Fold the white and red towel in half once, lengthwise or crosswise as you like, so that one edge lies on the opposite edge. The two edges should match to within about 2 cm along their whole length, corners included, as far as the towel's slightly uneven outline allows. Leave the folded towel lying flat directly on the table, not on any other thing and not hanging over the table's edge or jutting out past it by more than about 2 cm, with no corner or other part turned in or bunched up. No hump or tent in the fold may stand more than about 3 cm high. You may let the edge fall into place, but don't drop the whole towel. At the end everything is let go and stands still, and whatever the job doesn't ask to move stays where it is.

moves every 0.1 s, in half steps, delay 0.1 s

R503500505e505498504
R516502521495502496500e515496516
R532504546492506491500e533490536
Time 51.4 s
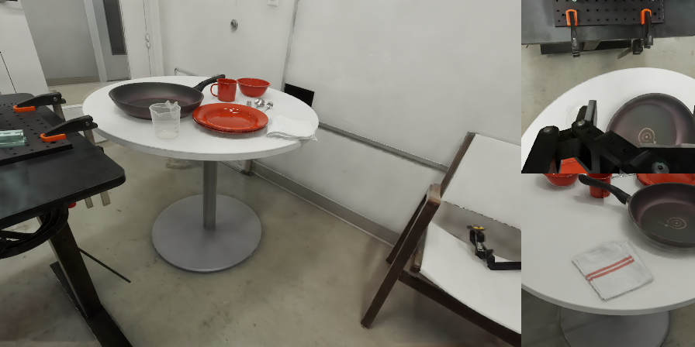C532 R416490417466594494430480569089e346400353

R552506583487510484500e555486562
R570512621482514480500e575484592
R580522658479516475500e593488623
R581538693479516471500e604496652
R575556726479516468500e609510677
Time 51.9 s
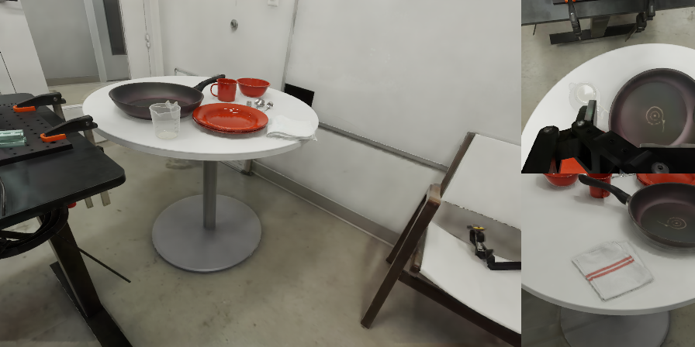C532 R425492437477597490434492575089e355399365

R557576757482518469500e607530695
R540562692487514477500e580530651
R521578706491514479500e573548658
R500594730496516476500e561566668
R467618770501516473500e549590688
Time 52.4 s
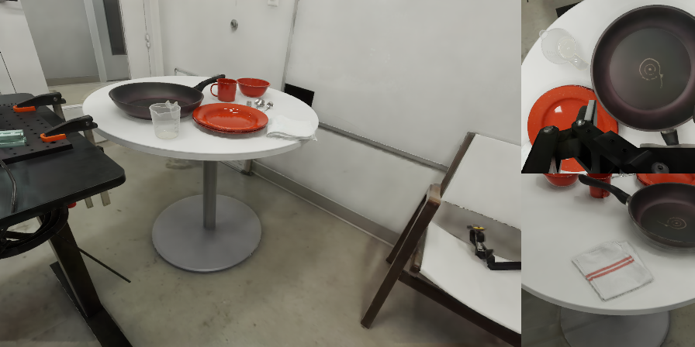C532 R428506477491598485440507580089e368404393

R470596709501512480500e535576647
R443618712503512483500e525594654
R422634716507516486500e515612653
R443598664508514487500e510590613
R411618674509514489500e499608618
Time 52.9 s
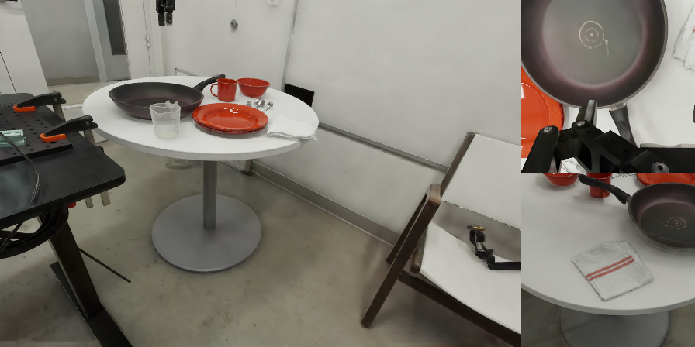C532 R413528516500599488447510584089e372419419

R386634673512516492500e489622618
R359650679516518495500e480638619
R393616632511514495500e482610589
R393616618511514498500e478614579
R400606602510516501500e477610568
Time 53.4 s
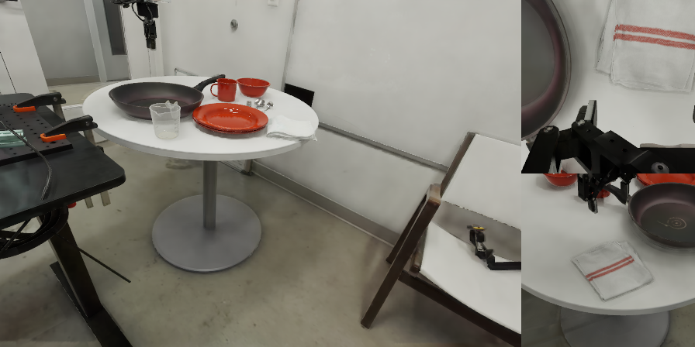C532 R388552541502600494453506588089e369437436

R400600595511516502500e476606559
R409590579511514502500e477596549
R437566561509510499500e483574533
R470536541506508498500e492548520
R494510528504506499500
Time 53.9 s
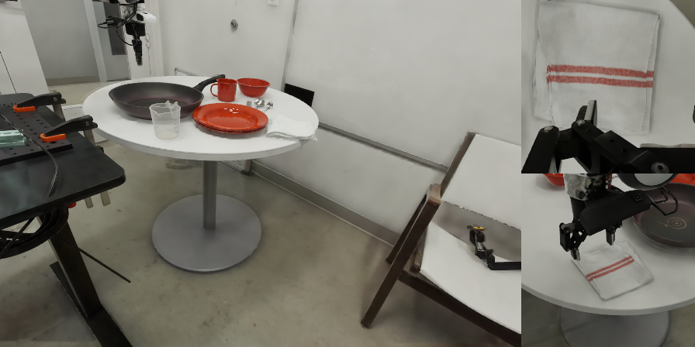C532 R372567551500600498459502591089e365450444

R504496521504506499500
R505494516
R505496511
R503500508
R502500506
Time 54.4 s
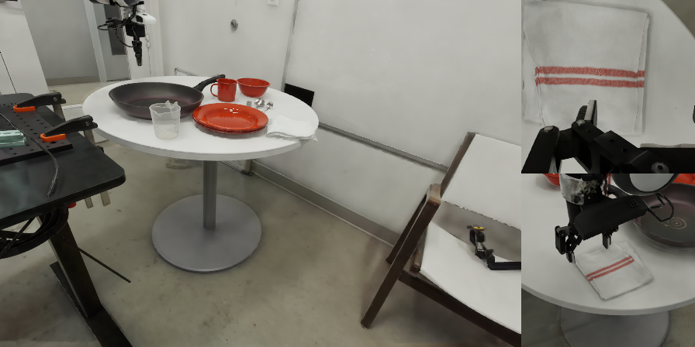C532 R372568554500600499460501592089e364452445

R501502504
hold
hold
hold
hold
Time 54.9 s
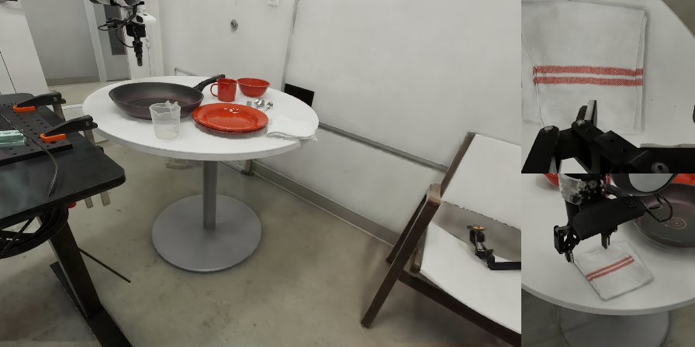C532 R372568554500600500461500592089e365453445

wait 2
R490526499500498500460
R483548499500498500460
R480556499500498500460
R484560501499498498465
R489552502499498498475
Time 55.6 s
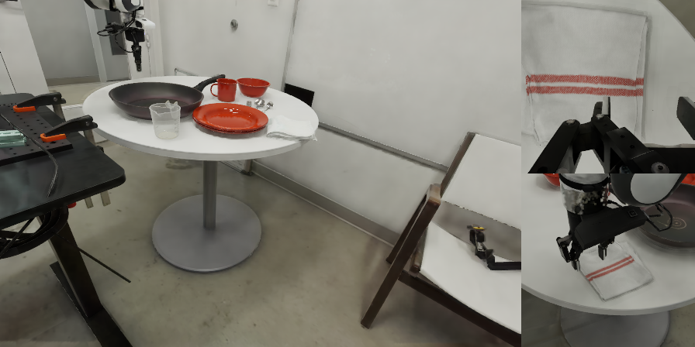C532 R370575554499600500461500592055e365456446

R493542504501498497485
R494534506501498497495
R496528505
R496522505
R498518504
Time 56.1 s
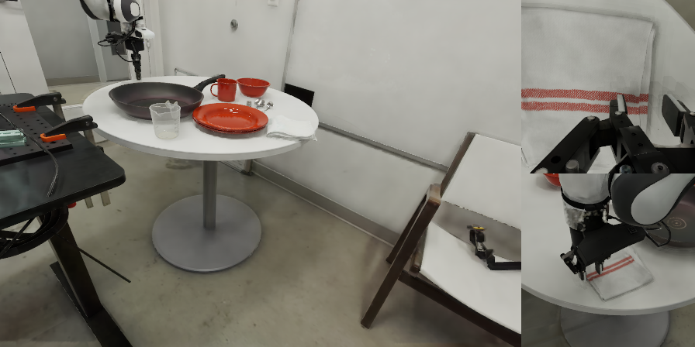C532 R369582554499600499460500592040e364461448

R498516504
R499516503
R499514503
R499510503
R499508503
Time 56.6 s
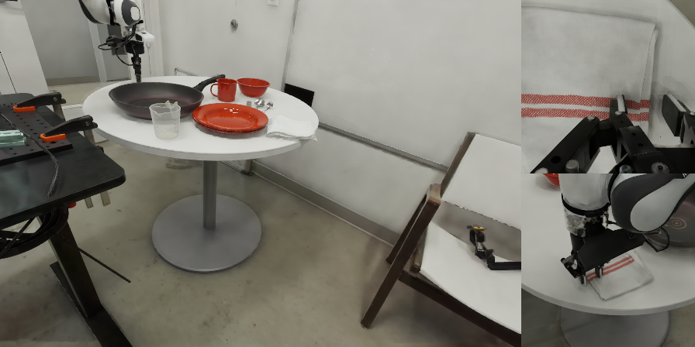C532 R368584554499600500460500592040e364463448

R501508502501500497460
R500508500499500498460
R500508500499500498463
R499510498499500498474
R499512496499500498483
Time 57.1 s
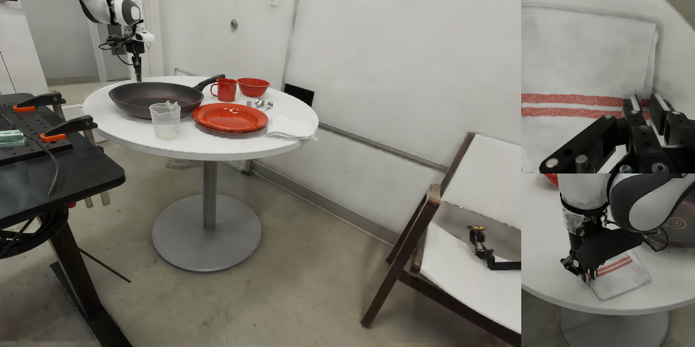C532 R369584555499600500460499592013e364464448

R499510496499500498491
R499510496499500498491
R499508496499500498491
R499508496
R499508496
R499508496
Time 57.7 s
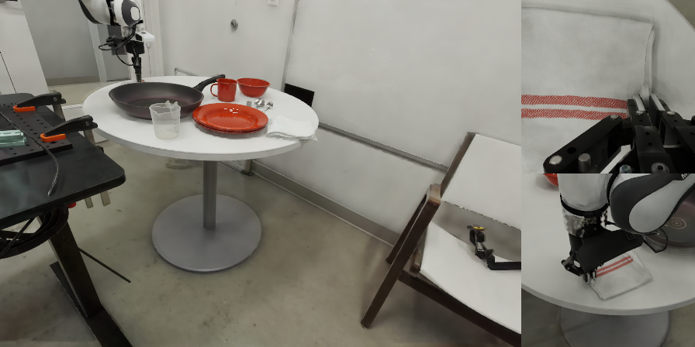C532 R368584555500600500460500592009e364464448

R499508496
R499508496
R499508496
R499508496
R499508496
R499508496
R499508496
R499508496
R499508496
R499508496
R499508496
R499508496
R499508496
R499508496
R502474492
R502442489
R506416480
R511392469
R516376451
R520372436
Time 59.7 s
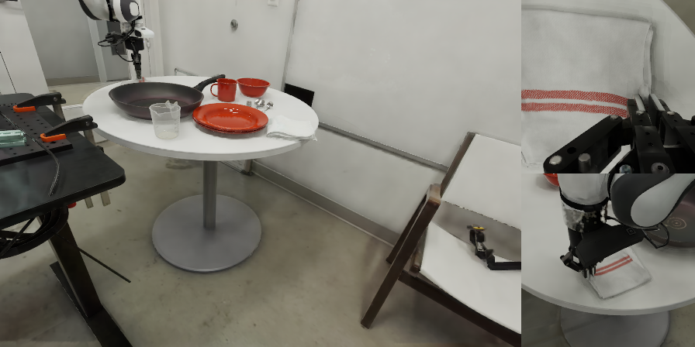C532 R369579555501600501460499592009e364460447

R524382417497504502491
R527394403
R530416392498504504491
R530436385
R528462383499504503491
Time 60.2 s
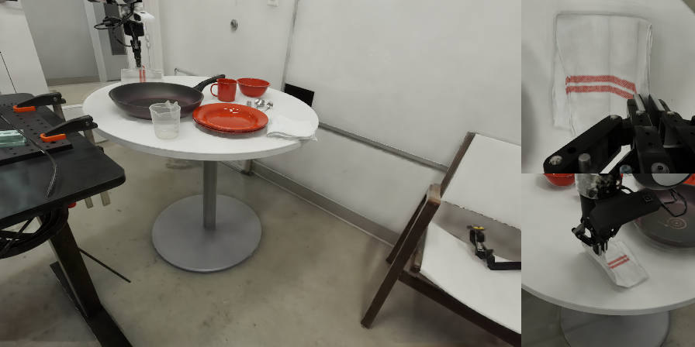C532 R375565544501600500463501593009e366443441

R527482384
R522502392501502502491
R521516400
R515524418502500503491
R512522435
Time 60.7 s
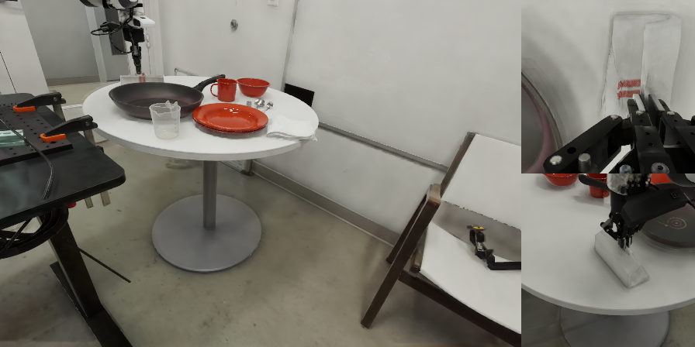C532 R380571529501600499466502594009e368435436

R509514451
R504498469
R501498480
R501498487
R502500489
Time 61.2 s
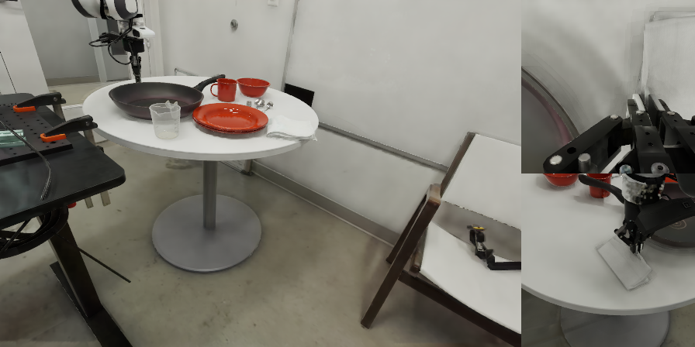C532 R382578522501600498467502594009e370435435

R503502491
R503502493503496501491
R504500495
R504500495
R504498495
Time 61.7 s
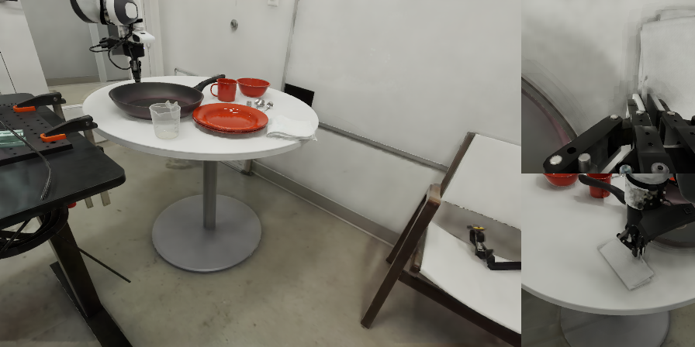C532 R382582520501600499467502594009e370437436

R502492496
R501488497
R502486496
R502486496
R502486496
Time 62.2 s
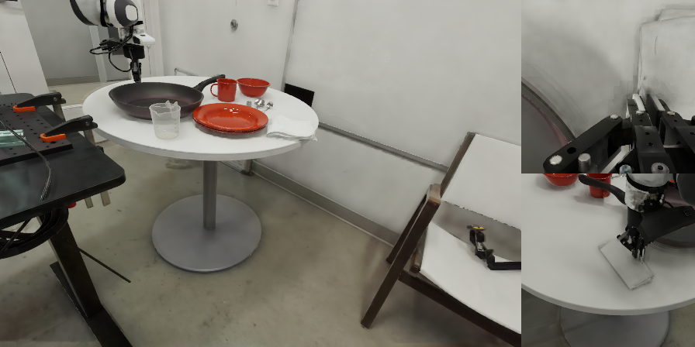C532 R382583520501600499467501595009e370437437

R502486496
R502486496
R502486496
R502486496
R499486496
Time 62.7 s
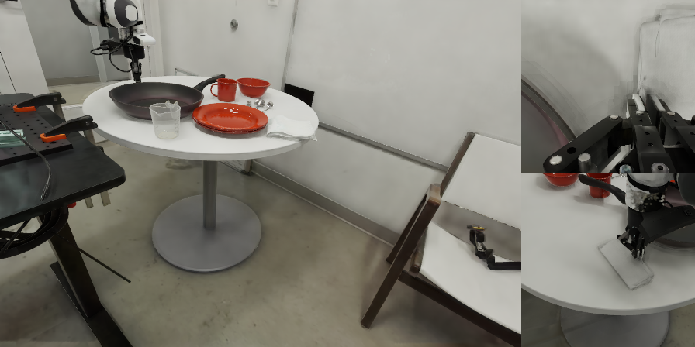C532 R383583520501600500466501594009e370437436

R498488497
R496490498
R497494499
hold
hold
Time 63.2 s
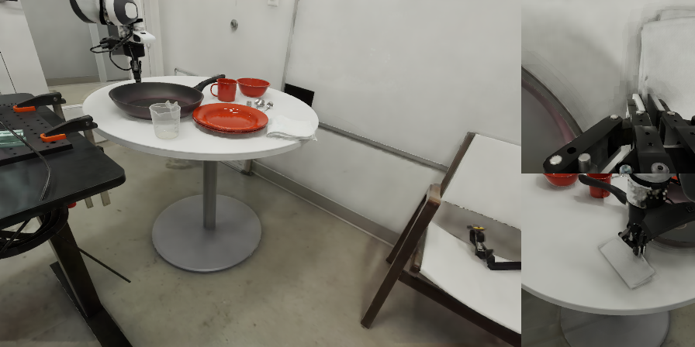C532 R383581520501600500465500594009e370436436

R496502501
R497502502
R497502502
hold
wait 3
R501502502498500501519
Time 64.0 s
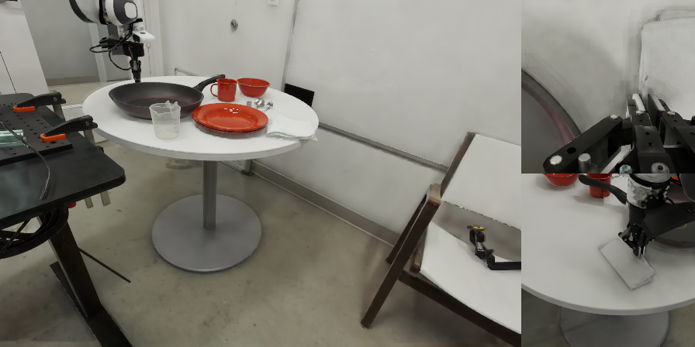C532 R382581520500600500465500594009e370436436

R501502502498500501519
R501502502498500501518
R501502502498500501509
hold
hold
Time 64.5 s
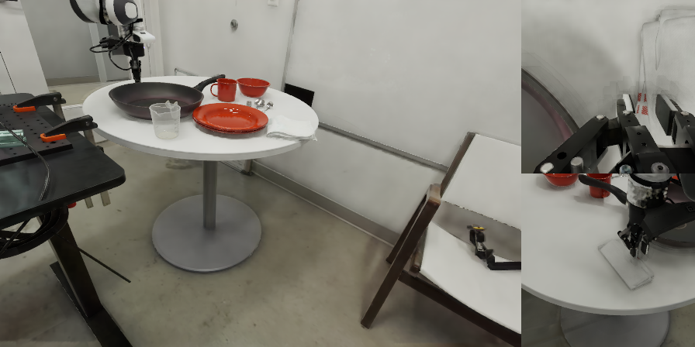C532 R383581519500600500465500594028e371436435

hold
R499504503
R499504503
R498504501
R500504500
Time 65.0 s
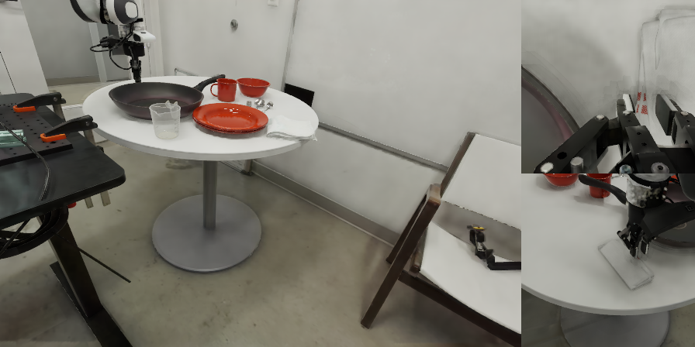C532 R383581520500600499465501594028e371436435

R500486500
R500466500
R500430500500500500524
R498396497500500500524
R498370494500502500540
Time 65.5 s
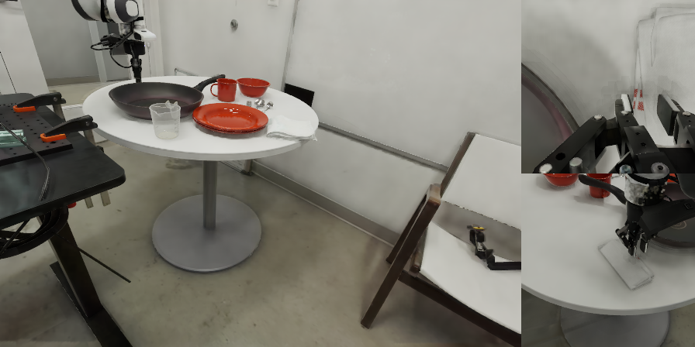C532 R383577521500600499465501594040e370433434

R497358488500502500540
R497392481500500500539
R495434474500500500530
R496470472500500500520
R494492473500500500511
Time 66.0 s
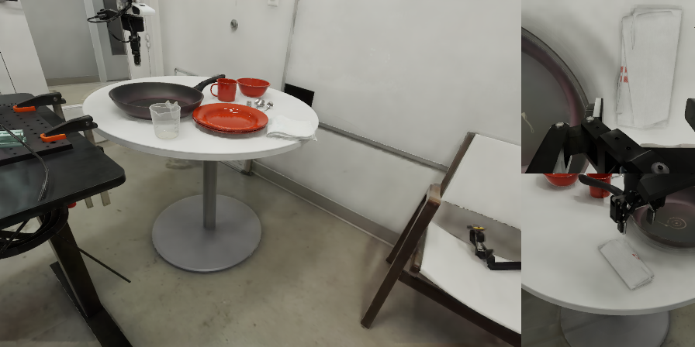C532 R383560523500600500465500594082e369425428

R495496477
R497494481
R498490487
R498488494
R499490498
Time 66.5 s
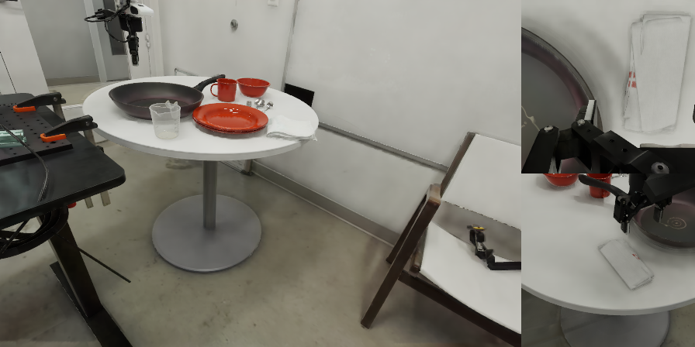C532 R383560520500600498465501594088e369424427

R501494502
R499500503
R501504504
R502506503
R502504503
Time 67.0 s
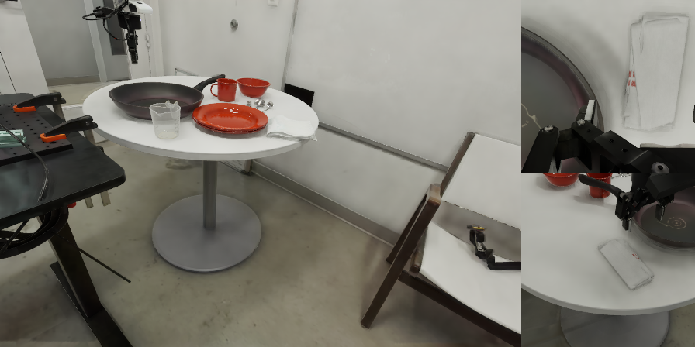C532 R382558519500600500465500594088e368423425

R502504503
R502504503
R502504503
R502504503
R501504504
R501504504
R501504504
R501504504
R501504504
R501502504
R501500504
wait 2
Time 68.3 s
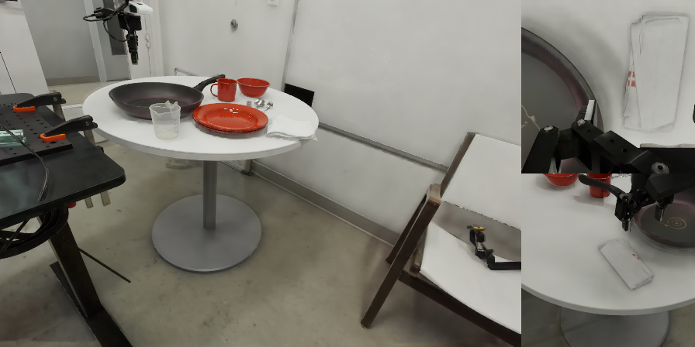C532 R382559520500600500465500594088e368423426

hold
hold
hold
hold
hold
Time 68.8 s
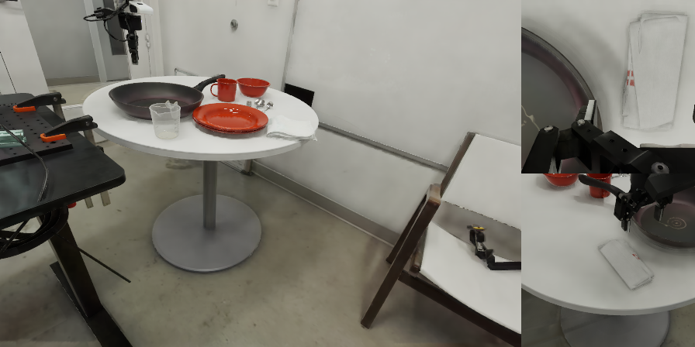C532 R383559520500600500465500594088e369423426

done
